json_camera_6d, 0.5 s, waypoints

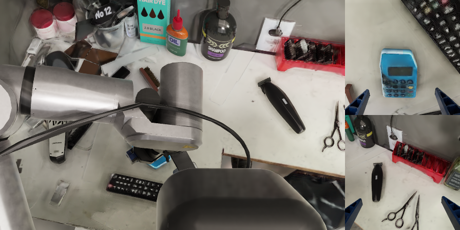R 430 -19 701, -33 -40 85, 92 -35 19, 101. L -40 69 824, -16 30 94, -79 53 -31, 79. Camera 831, 3 -47 -88
{"right": {"position": [0.430, -0.019, 0.701], "rotation": [-0.224, -0.844, -0.487, 0.915, -0.354, 0.192], "gripper": 0.101}, "left": {"position": [-0.040, 0.069, 0.824], "rotation": [0.593, 0.791, -0.149, -0.789, 0.534, -0.305], "gripper": 0.079}}

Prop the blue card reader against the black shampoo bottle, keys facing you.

{"right": {"position": [0.430, -0.019, 0.701], "rotation": [-0.224, -0.844, -0.487, 0.915, -0.354, 0.192], "gripper": 0.101}, "left": {"position": [-0.045, 0.087, 0.880], "rotation": [0.575, 0.806, -0.141, -0.801, 0.520, -0.296], "gripper": 0.080}}
